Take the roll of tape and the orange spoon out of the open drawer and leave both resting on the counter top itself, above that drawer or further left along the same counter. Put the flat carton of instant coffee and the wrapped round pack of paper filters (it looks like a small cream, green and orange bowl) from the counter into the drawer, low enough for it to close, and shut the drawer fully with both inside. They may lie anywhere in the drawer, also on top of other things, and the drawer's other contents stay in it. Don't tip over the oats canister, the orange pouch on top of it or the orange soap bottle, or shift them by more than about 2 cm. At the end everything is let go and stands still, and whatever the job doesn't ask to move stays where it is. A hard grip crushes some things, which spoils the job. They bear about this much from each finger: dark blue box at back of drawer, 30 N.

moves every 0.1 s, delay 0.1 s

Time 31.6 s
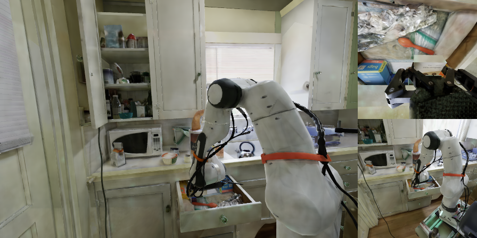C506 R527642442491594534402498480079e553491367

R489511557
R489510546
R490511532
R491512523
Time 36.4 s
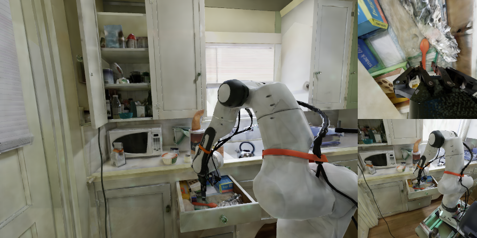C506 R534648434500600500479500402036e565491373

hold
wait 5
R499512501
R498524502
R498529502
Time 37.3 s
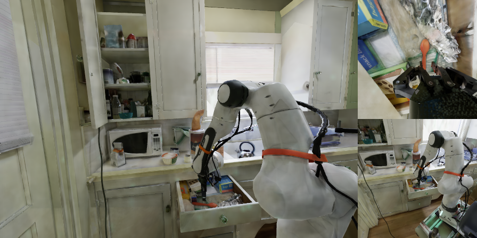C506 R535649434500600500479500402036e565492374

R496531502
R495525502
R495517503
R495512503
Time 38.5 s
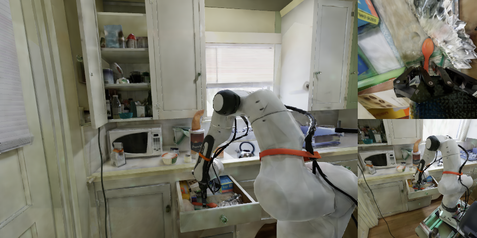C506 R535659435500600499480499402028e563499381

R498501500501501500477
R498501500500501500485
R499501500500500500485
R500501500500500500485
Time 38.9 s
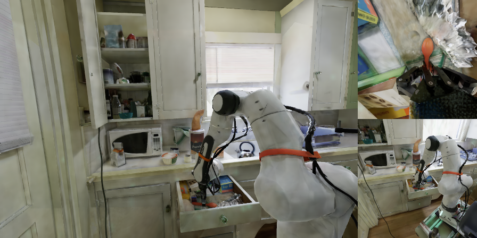C506 R534660435500600500478500402016e562499381

hold
R503494500500494500490
R506488501500488500490
R507479501500487500490
R509470500500488500490
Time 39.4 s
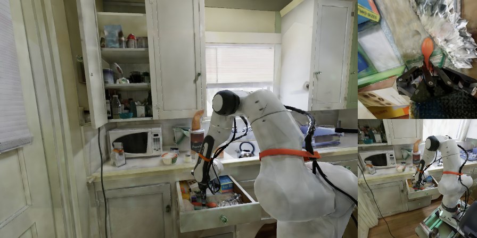C506 R534659435500600501483501401016e563499381

R508452499501493500490
R508437495501496500490
R506419492502499500490
R506407490502500499490
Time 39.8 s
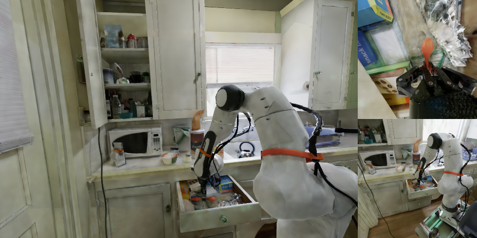C506 R534650438499600503488503401016e565494375

R494405490503499499490
R483408490503498499490
R464423492504496499490
R451438495504495499490
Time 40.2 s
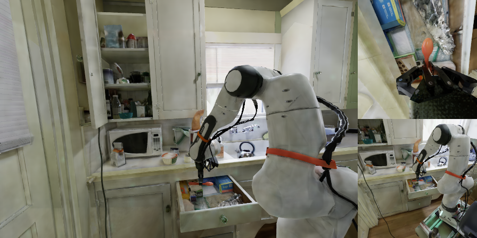C506 R529625441499600509487509401016e567482359

R438455499504494498490
R430467504503494498490
R426477510504493498490
R424484514503493498490
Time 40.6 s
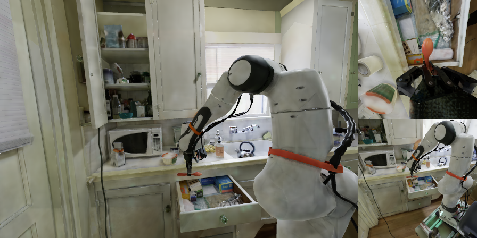C506 R509610442498599516494516401016e564480352

R423491518503494498490
R422494521503494498490
R421495525503494498490
R420495528503494498490
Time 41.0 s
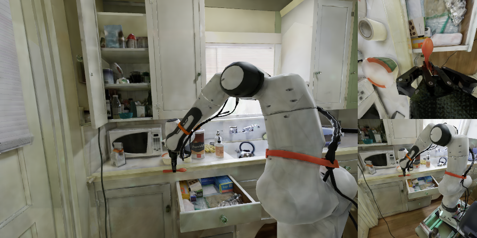C506 R486606446497598522501522402016e558484358

R421495534504495498490
R423495539504496498490
R430496549504499498490
R437496558504501498490
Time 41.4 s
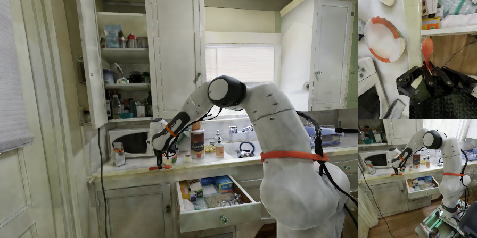C506 R462604454496596527507527404016e548493368

R450498563504503498490
R459501564504505498490
R472507550503504498490
R481511536501503498490
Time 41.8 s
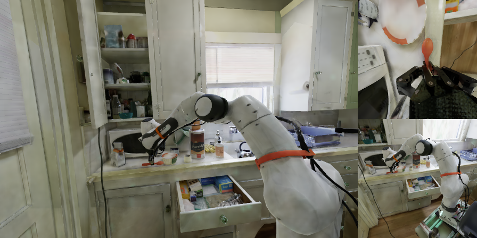C506 R447603469497595532505532405016e538507376

R490512522
R496510513
R500504508
R502499505
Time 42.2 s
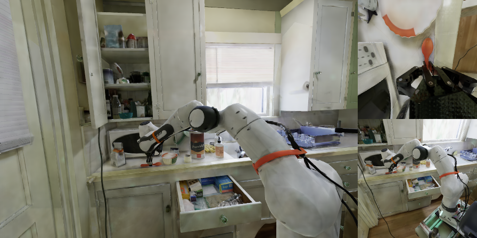C506 R443608476497594533503533406016e533516380

R503495504
R504494503
R503495502500500498517
R502498501500500499516
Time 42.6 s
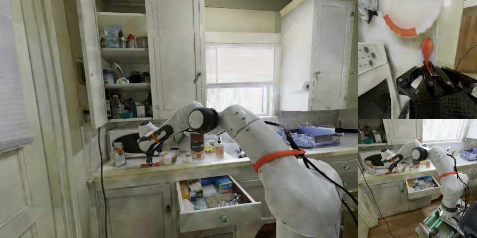C506 R443608477498595533503533406016e533518380

R501500500500499499517
R501501500500499500509
hold
hold
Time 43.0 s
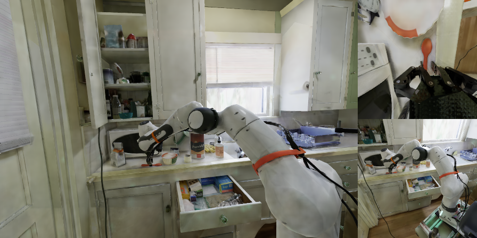C506 R444608477499594533503533406032e533518380

hold
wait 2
R507487496499503503500
R514473493499506506500
R533456488498514512500
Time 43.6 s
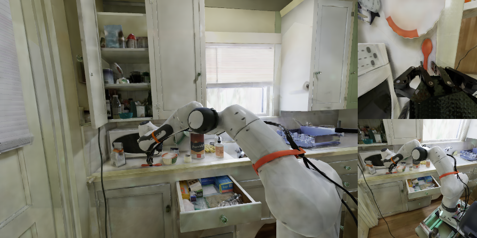C506 R444607477499594533503533406032e534516380

R551443482497522517500
R572449478497528517500
R586461475498531516500
R578482473499527512512
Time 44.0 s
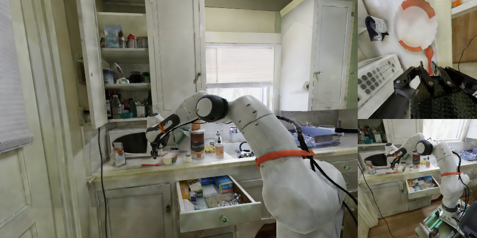C506 R455593479491594534480532407032e542504376

R566498474500522509512
R542504476499515506510
R523504478499509505500
R511501482499506504500
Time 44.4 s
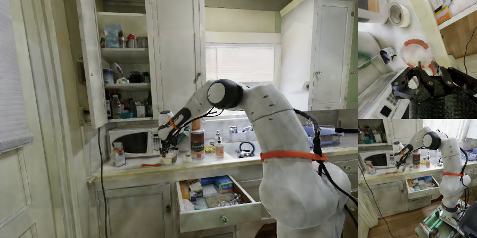C506 R472591476491593536461530413045e552493369

R506499486499504503500
R505498489499503503500
R504497491499503503500
R504497492499502502500
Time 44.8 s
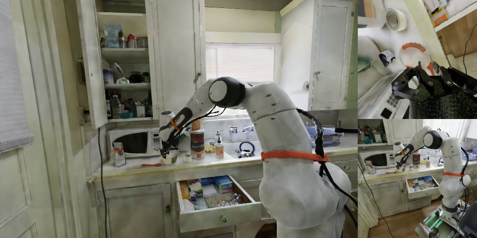C506 R473591474491593536458529414045e553491367

R504497494
R502499497
R500500499
R498501500
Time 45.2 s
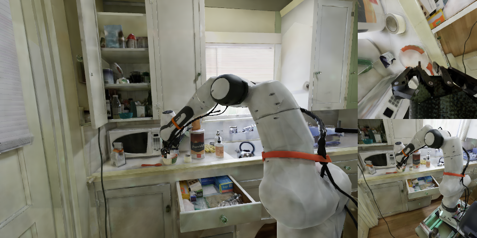C506 R475590472490593536456528415045e554489366

R497501500
R497501501
R498501501
R498501502
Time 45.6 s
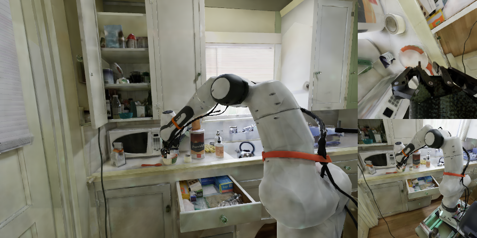C506 R475590472490593536457528414045e554489366

R499501502
R499501502
R498501502
R498501502
R497512506
R496522511
R495528514
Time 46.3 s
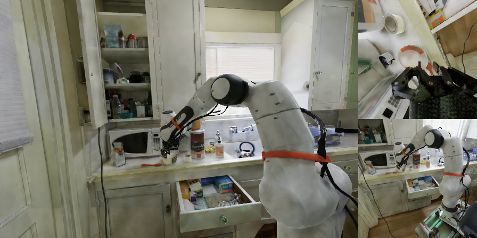C506 R474591472490593535457528414045e554490366

R495530517
R497524517
R498518516
R498510513503500499500
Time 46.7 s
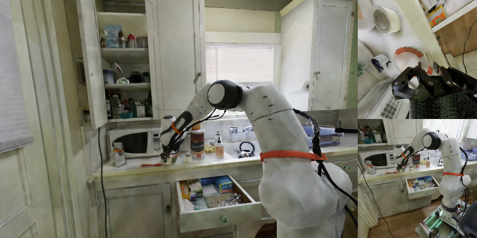C506 R473600474489594533456526414045e552494371

R499504511503500498500
R499500508503500498500
R500499507503500498500
R500499506503500498460
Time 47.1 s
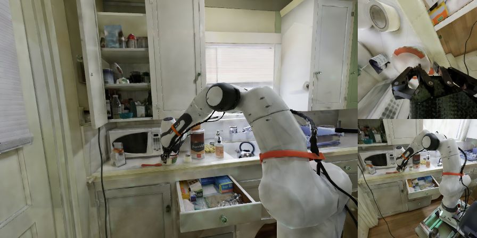C506 R473602475489593534456526414045e551495372

R500499506503500498460
R499500505502501499460
R499500503501500499469
R499501502501500500479
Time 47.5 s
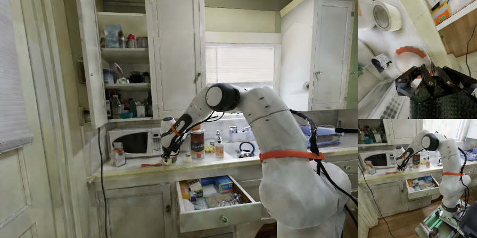C506 R473601477490593536456528414017e551495372

R500501501500500500489
R500493501500500500491
R500485501500500500491
R501479500500500500491
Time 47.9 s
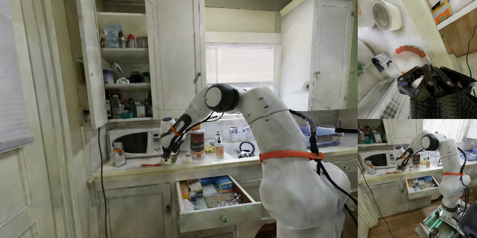C506 R473601477490593536456529415009e550496372

R501475499
R503479496
R504484493
R504489491
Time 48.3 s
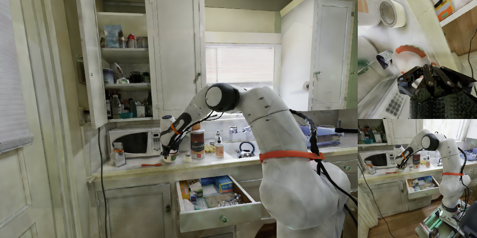C506 R472597479489592538456530415009e550495372

R504492491
R504492491497499499491
R503492491
R503492491
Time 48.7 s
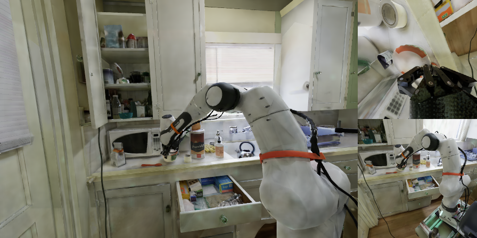C506 R473596479490592538456530415009e551495371

R502494493
R502497496
R503501498
R503503499
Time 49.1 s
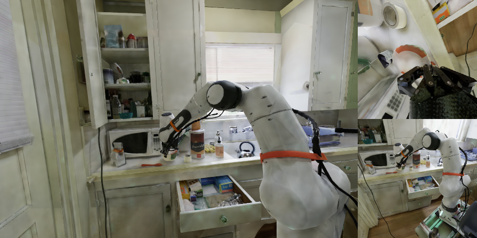C506 R472594477490593536457529415009e551494370

R503503499
R501502500
hold
R498499501
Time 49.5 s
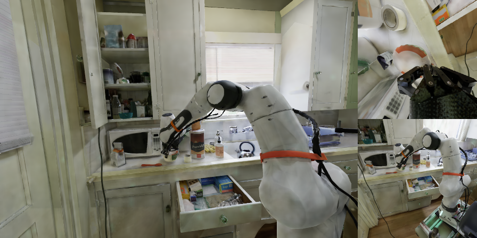C506 R474595477490593535457528414009e552493370

R498499501
R499499501
hold
hold
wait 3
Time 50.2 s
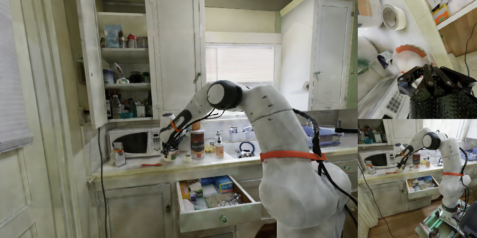C506 R473595477490593536457528414009e552493370

R509498492
R517495483500499499491
R534495466500497498491
R548494451500496498491
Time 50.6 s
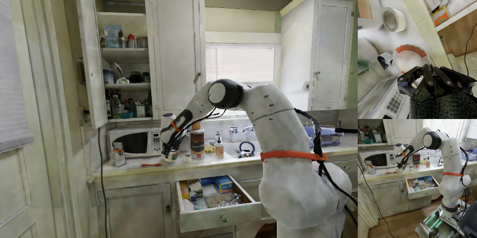C506 R475595475490593536457528414009e553491368

R559495438500495497491
R567496431501494497491
R570497427501494497491
R571499426501494497491
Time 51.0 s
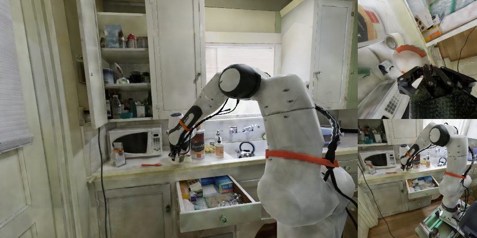C506 R490595461490593535462529412009e560482356

R573503430501494497491
R573506434501494498491
R574515445501495498491
R575523454501496499491
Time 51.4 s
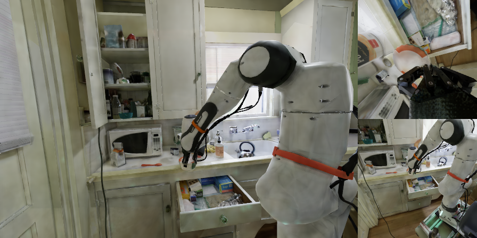C506 R510598441490594534468529410009e567475338

R572536472501497499491
R567546486
R558556504500499501491
R550564517
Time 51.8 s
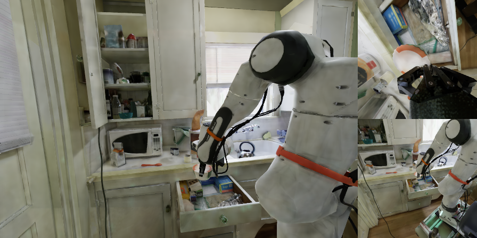C506 R532609431490594534470530409009e572474333

R541573525499499502491
R536580529
R523581526499498502491
R511578523499496503491
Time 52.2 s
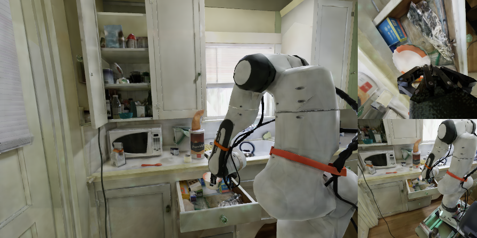C506 R547627433489593534469529409009e571479351

R501563520499496503491
R496549517499496502491
R495534516500497501491
R495524514501497501491
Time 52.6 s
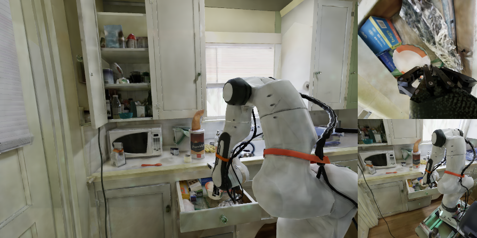C506 R550644435486594532470527408009e571489371

R495515513
R497511511
R497507510
R498506509
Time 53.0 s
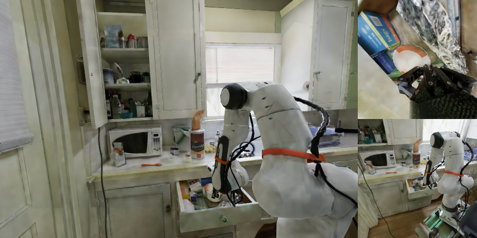C506 R549647436485593532470527408009e570493376

R498505509500498500525
R498506509500498499525
R498506508500498500525
R499506504500499500515
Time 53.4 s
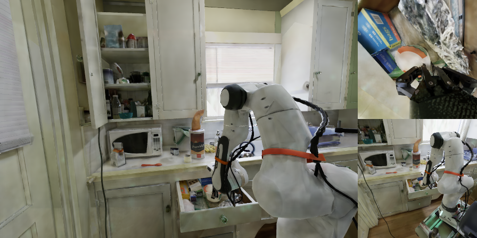C506 R549648438485593533472528408024e570493376

R499505501499500500506
R499503499
hold
hold
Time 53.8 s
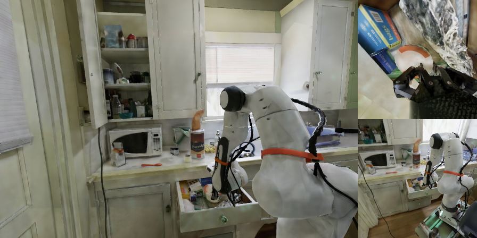C506 R549649439485593532473528408034e570495378

R499498499
R499498498
R499498499
R499498499
R499498499
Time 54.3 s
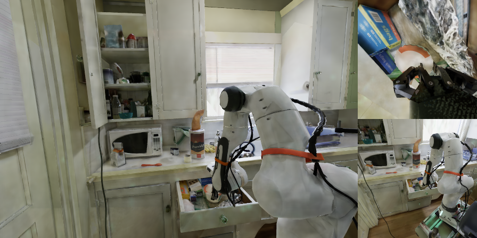C506 R549649439485593532472527408034e570495378

R499498499
R500498499
hold
hold
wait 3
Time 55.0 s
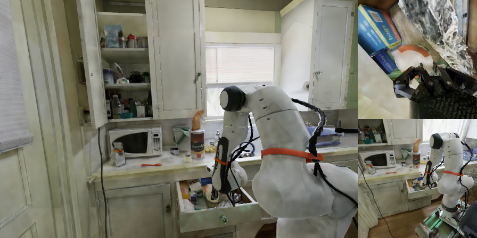C506 R549649439485593532472527408034e570495378

hold
hold
hold
R501486495
R503471492
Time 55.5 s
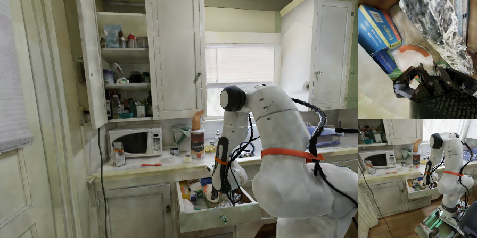C506 R549649439485593532472527408034e570494377

R504461489
R505455488500501499500
R502459472495508497500
R497465458490514496500
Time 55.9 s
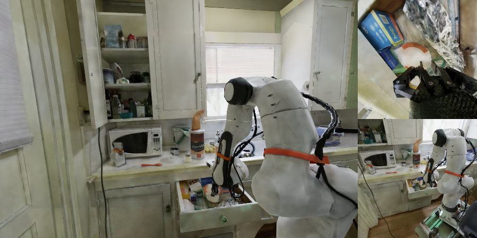C506 R549640436486594531471526408034e572487368

R489472439485521494500
R482475427481526493500
R480479419481529493466
R481482417482531494466
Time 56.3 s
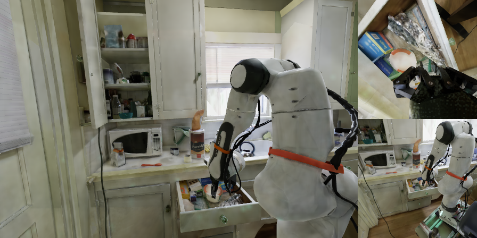C506 R546633420497599516454513412033e570479351

R485496426487530497468
R488509436492527500479
R493529458496523503489
R496543476498519505500
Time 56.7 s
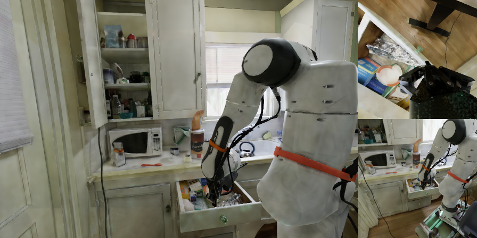C506 R541632398504600502431505427001e569475338

R495540500500514506500
R493536515500509505500
R493525531502509505500
R492517543505509505500
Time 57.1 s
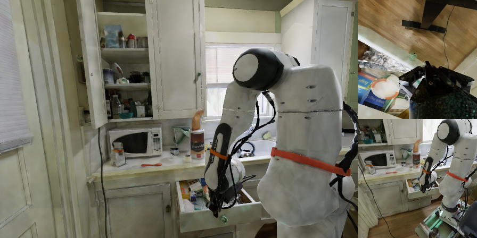C506 R541640394501600501422502437000e567477346

R490511556509512507500
R488509565512515509500
R486507576515517511500
R486507582516518512500
